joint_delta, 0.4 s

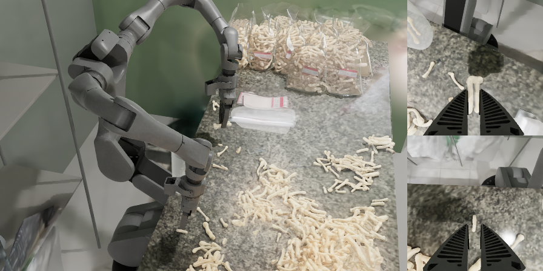R joints 40 -47 -156 -96 -22 55 33, 382 -315 50, -17 -1 -99, -6 100 0, 26. L joints -52 61 157 -113 -3 -26 -51, 396 242 101, -3 -18 -98, -47 87 -15, 25. Camera 775 -1494 1481, -20 75 -63, 97 26 0

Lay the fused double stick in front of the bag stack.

R500500500500500500500502 L494545530591666290546499
